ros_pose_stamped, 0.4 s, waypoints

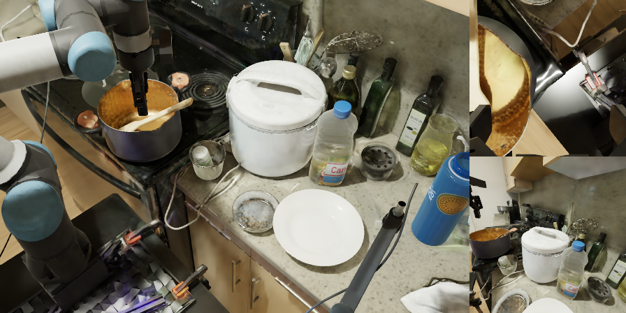R 329 8 261, -2 2 -100, -65 -76 -1, 85. Camera -101 -677 925, 49 45 -74, 68 -74 0
pose: {position: {x: 0.3285, y: 0.0085, z: 0.2611}, orientation: {x: -0.939, y: 0.344, z: 0.012, w: 0.008}}
gripper: {position: 0.0850}

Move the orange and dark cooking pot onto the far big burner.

pose: {position: {x: 0.3335, y: 0.0233, z: 0.2377}, orientation: {x: -0.931, y: 0.359, z: 0.065, w: 0.027}}
gripper: {position: 0.0540}
